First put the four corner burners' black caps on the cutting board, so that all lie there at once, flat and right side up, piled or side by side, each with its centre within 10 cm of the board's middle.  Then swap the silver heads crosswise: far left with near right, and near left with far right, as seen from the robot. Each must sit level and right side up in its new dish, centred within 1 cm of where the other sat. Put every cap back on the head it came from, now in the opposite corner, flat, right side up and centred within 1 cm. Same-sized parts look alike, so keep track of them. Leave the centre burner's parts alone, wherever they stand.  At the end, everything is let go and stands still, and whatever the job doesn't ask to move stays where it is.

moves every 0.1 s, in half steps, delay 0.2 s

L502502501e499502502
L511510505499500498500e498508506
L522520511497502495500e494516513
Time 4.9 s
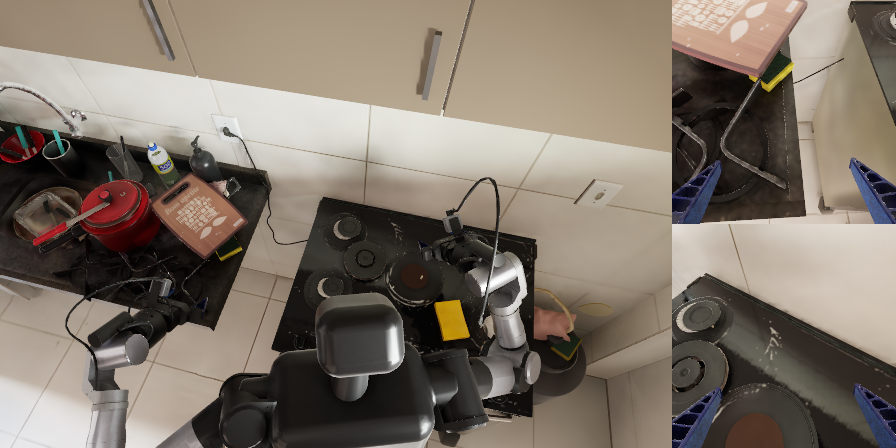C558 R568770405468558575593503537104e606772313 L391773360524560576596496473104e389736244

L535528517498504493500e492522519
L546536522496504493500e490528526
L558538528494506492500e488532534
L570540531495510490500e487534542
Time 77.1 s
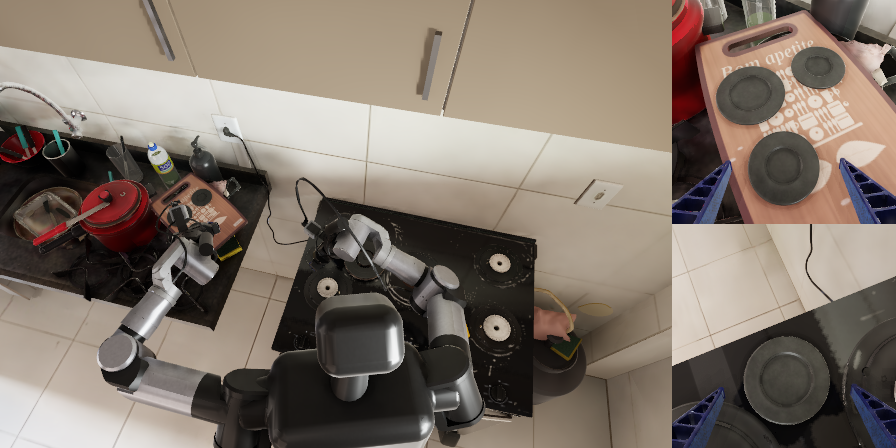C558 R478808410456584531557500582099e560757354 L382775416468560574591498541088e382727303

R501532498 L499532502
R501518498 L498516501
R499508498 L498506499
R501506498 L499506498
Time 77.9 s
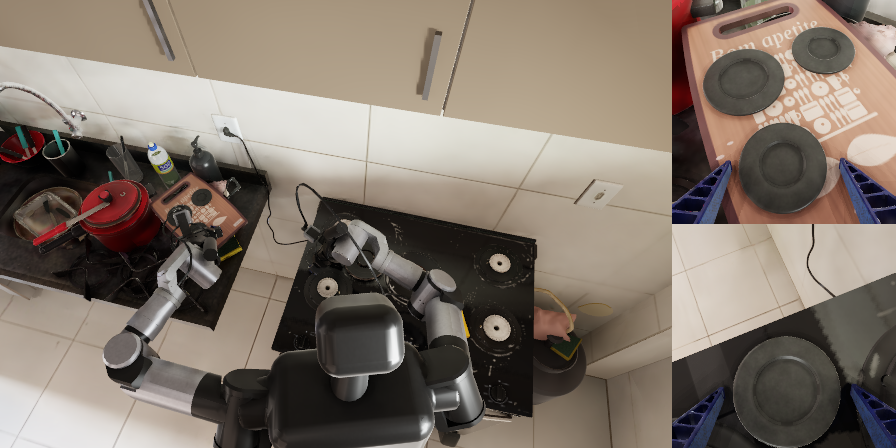C558 R477815410456584531557500582093e559760353 L382782417468559574591498541081e383731304

R503506497499500498488 L501504498498500499488
R503482497498500499488 L501482498498500499488
R505460497498500499488 L501460498498500499488
R529434494502504501490 L532436499502512501490
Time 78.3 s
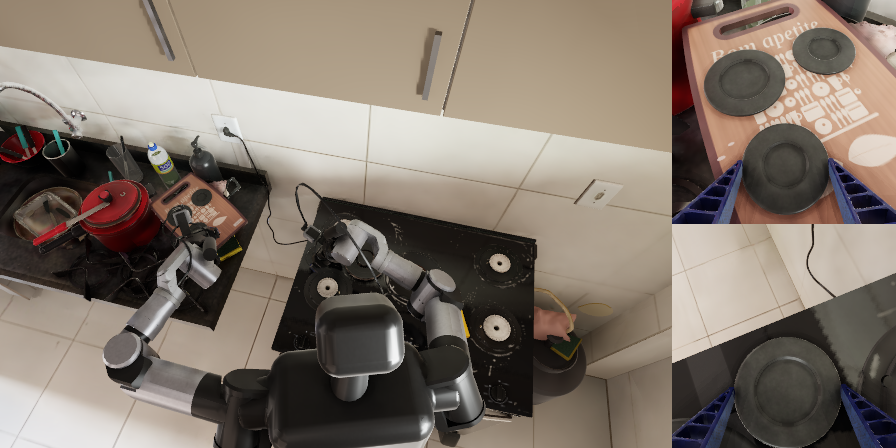C558 R478815410456585531558500582083e559760353 L382782416469560574591498541069e383730304

R555420485503510503490 L566418503504522501490
R588438472501514502490 L604442500501534502490
R608460461502516501490 L624466497501542502490
R617470458502518501490 L633482496501544502490
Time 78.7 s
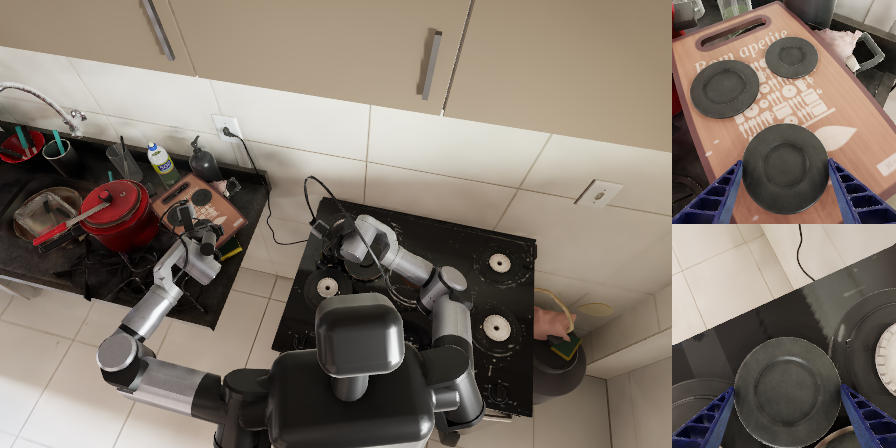C558 R487804407459585532563500578083e567757353 L392773415477562575595498531069e382726303

R615470457501516502490e600508453 L630482497503544503490
R618472456501518502490e600500444 L637498497502544501490
R618474454502518501490 L633510494502542501490
R617476449504516501490 L629526493502542501490
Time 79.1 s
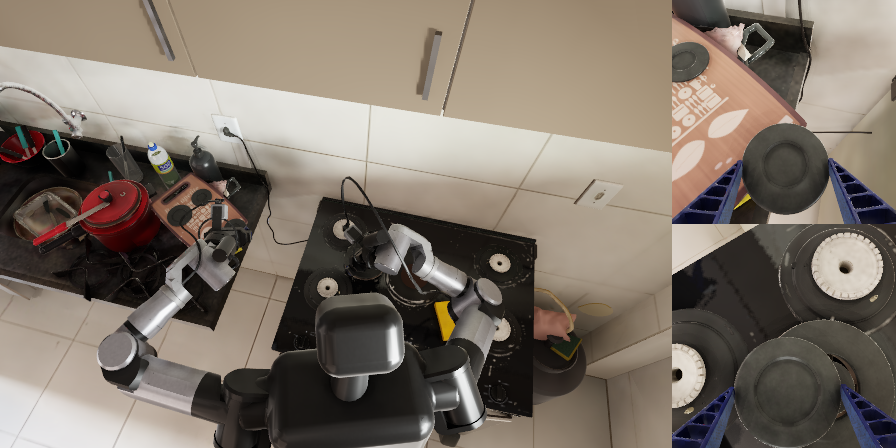C558 R513798398464585538573501568083e588758345 L419772413501563578600499499069e383726305

R616480447504518501490 L623538495502540501490
R615486443502518501490 L616554497502538501490
R612488439502518501490 L611560498502536501490
R611494435502518501490 L599572496502532501490
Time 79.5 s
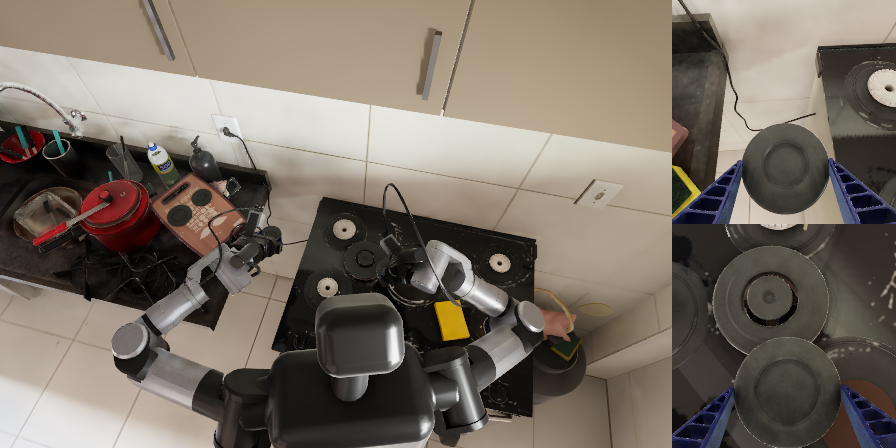C558 R538795387469585543582500558083e609754328 L446780411524563574595499470069e386733311

R610498433502516501490 L594578499502532501490
R611502429501516498490 L582576497502528501490
R612504427501518498490 L573568501502524501490
R610506424502518501490 L551548503502516501490
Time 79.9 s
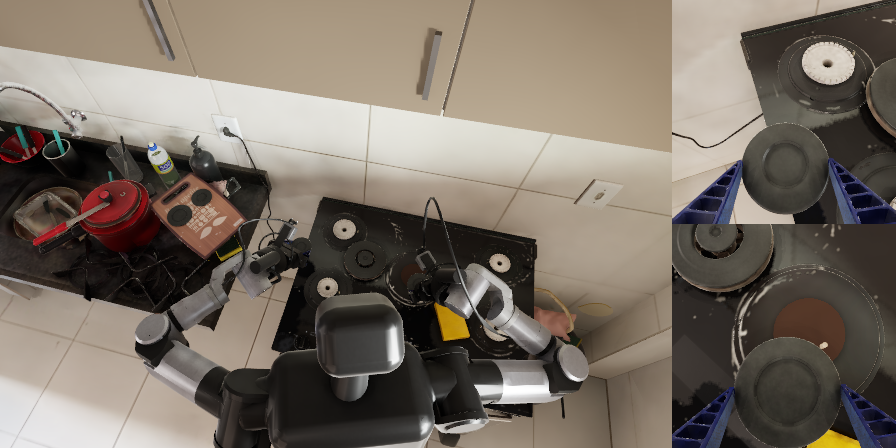C558 R562795373475585546588501547083e621749300 L467797409541563565585499447069e392744318

R610506424502518501490 L534530504502510501490
R610506424500520500490 L514508508504506501490
R610508424500520500490 L504496507
R602506432502518499490 L500488508
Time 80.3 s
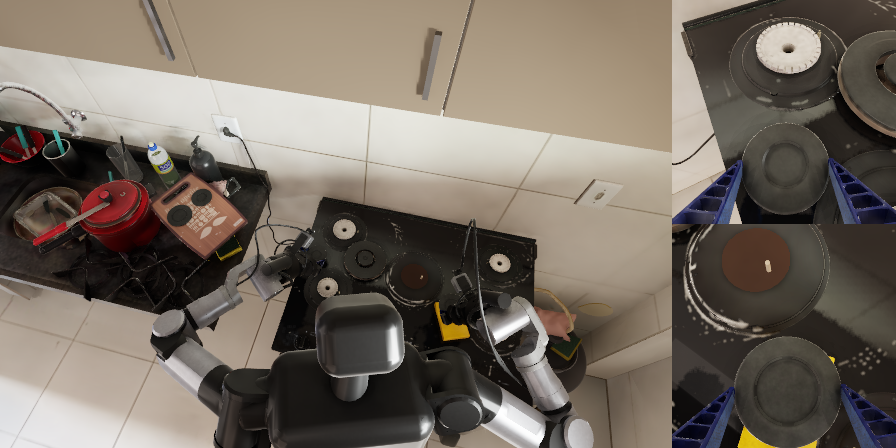C558 R584797357480585549593501537083e616755269 L478808408548564560578499438069e397751322

R594506438502516499490 L500488508
R568502455500512500490 L500488508
R548500471500510500490e481490473 L500488508
R522498488 L498492506
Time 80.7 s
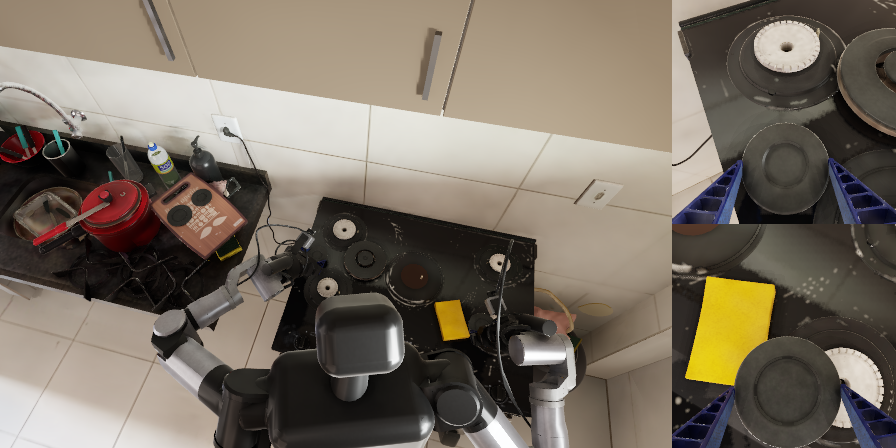C558 R603799343486585551596500527083e604757251 L478808408549564560578499437069e398751322

R507498498 L499496504
R499496504 L499498504
R499496502
R501496502
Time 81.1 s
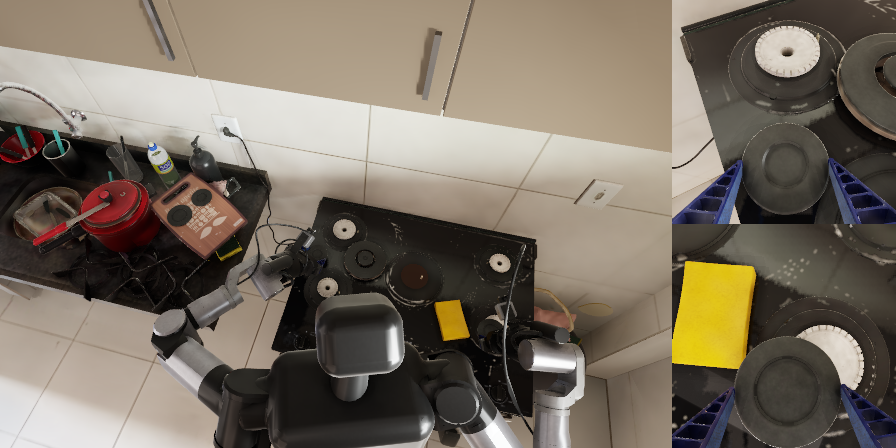C558 R608799340487585551597500524083e602756248 L478807409549563561578500437069e398751322

R501496504
R499498504
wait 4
R512506508 L504512501
R523514515 L505526504
R534524525 L504538501
R541528531 L500540500
R531532522 L501532498
R519536512 L499528498
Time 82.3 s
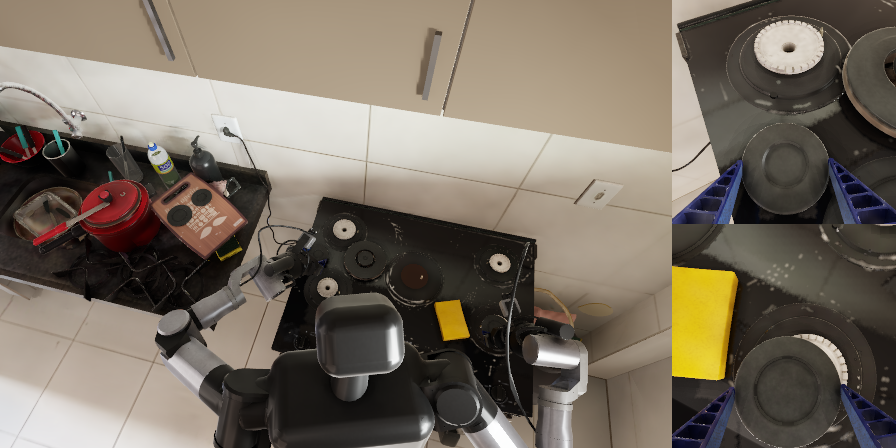C558 R613802345488585552597499524083e604757251 L479811410549562561578500437069e399754323

R507534504 L501516498
R502528501 L499508498
R499516498 L501504498498500499518
R499506498 L501504498498500499518
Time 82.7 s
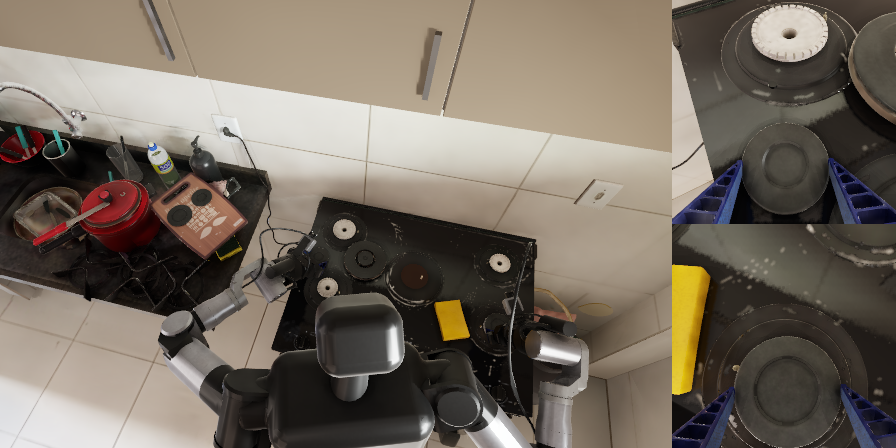C558 R617808347488585552597499524083e605759254 L479815411549563561578500437069e400756323

R501504498499500502518 L501480496498500499513
R501504498499500502518 L501458496
R499480498500500500512 L474424505502492501500
R498456499 L450406508500486500500
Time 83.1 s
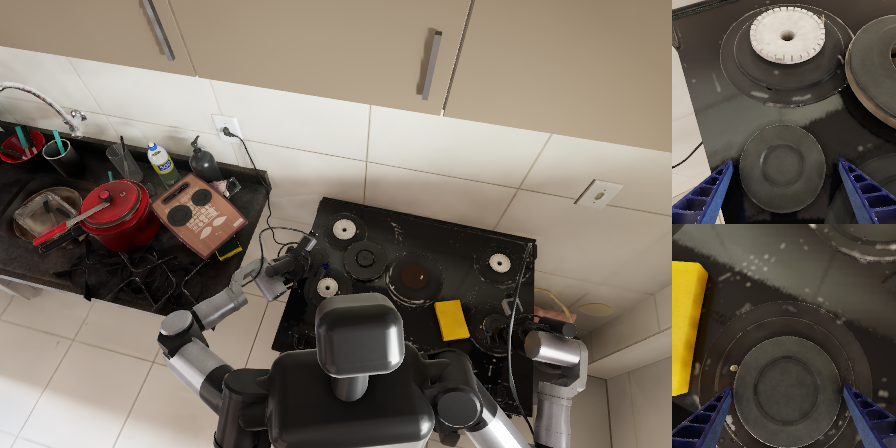C558 R617809347487585552597500524093e605759254 L479813410549563560578500437086e399754323

R471442519500496500500 L423404513500480500505
R442440535498492499500 L405410518502472501505
R409458554501484498500 L395418517500470500511
R391480566501480498500 L397416515500472500509
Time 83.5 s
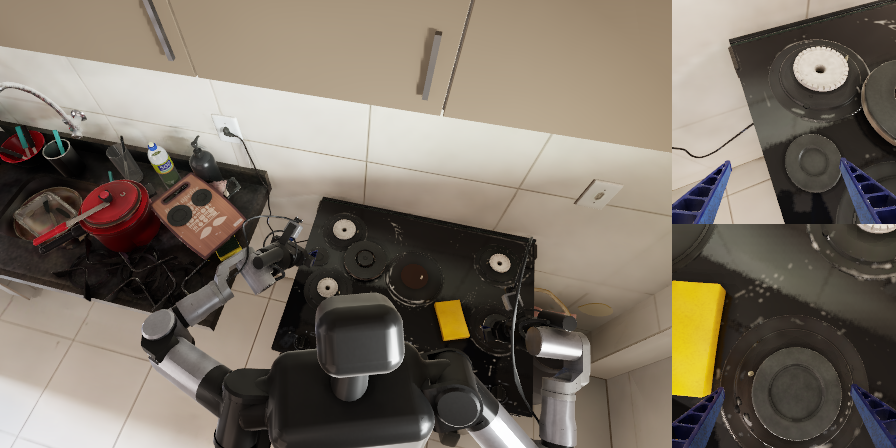C558 R613801350486585551597501525099e609757257 L466794413541563566585500448089e393743320

R380490566500478500494 L388424519499468502505
R380490566500480500494e538496605 L384434518500466500500
R381490565500480500489e533490620 L375448519502464501500
R381488565501480498492 L370458522502462501500
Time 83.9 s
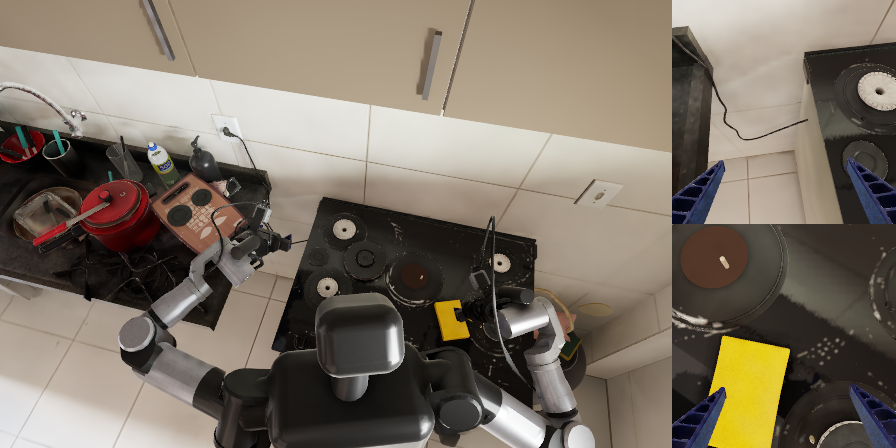C558 R590796363481585549593501536096e618753273 L444778416525563574595500468099e387733314

R381492565501480498500 L366472523500462500500
R381496563500478500500 L362480521500462500500
R382500559500480500500 L360492521501460498500
R383502557501482498500 L358500520502460499500
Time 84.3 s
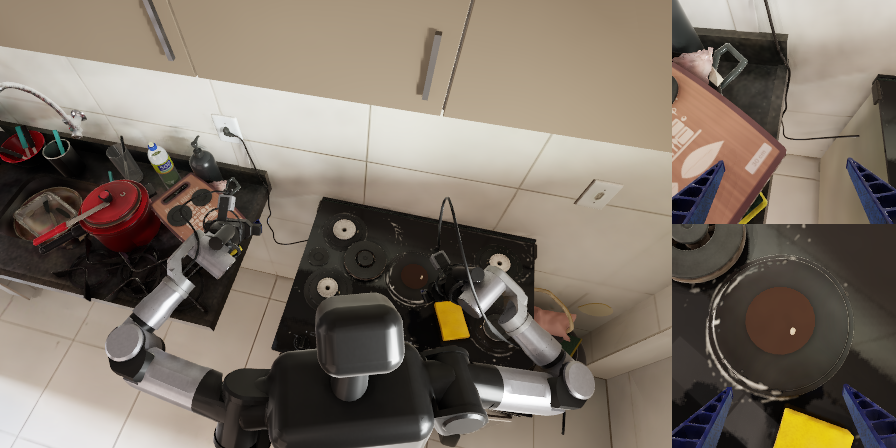C558 R565794377474585546588501548087e622749300 L417770421504562579600500495099e385727309

R380504554501480498500 L359506518500460500500
R376508553500480500500 L359506518500460500500
R374512550498480499500 L375506519501462498500
R376514546498480499500 L385508516501466498500
